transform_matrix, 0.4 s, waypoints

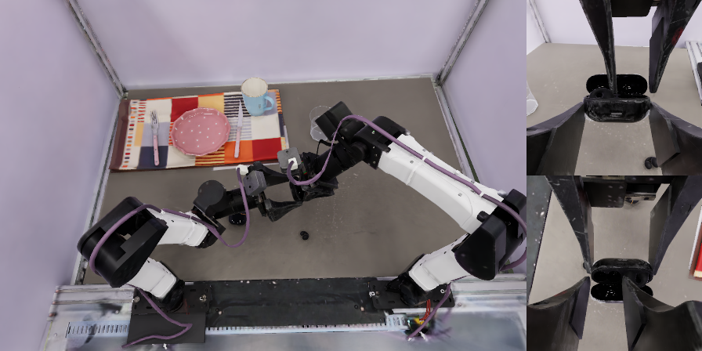R 200 -39 214, -12 69 -72, 97 22 5, 36. L 213 -15 192, 21 -97 14, -97 -22 -6, 67. Camera -179 29 951, 50 3 -87, -1 -100 -5
right matrix: -0.195 0.974 -0.117 0.200 0.694 0.221 0.685 -0.039 0.693 0.052 -0.719 0.214; gripper: 0.036
left matrix: -0.087 -0.973 0.212 0.213 0.120 -0.222 -0.968 -0.015 0.989 -0.059 0.136 0.192; gripper: 0.067

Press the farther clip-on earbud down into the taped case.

right matrix: -0.193 0.977 -0.095 0.202 0.701 0.205 0.683 -0.039 0.687 0.065 -0.724 0.212; gripper: 0.037
left gripper: 0.027
